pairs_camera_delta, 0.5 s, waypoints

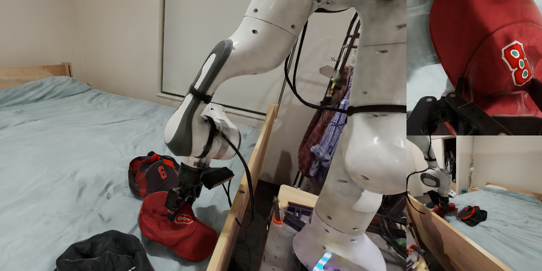R -72 239 640, -27 94 19, -52 2 -86, 78. Camera 573, 10 -90 -42

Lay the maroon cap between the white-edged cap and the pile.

position x=+0 y=+1 z=+1 rotation rx=+0.1 ry=-0.2 rz=+0.0 grip=-34
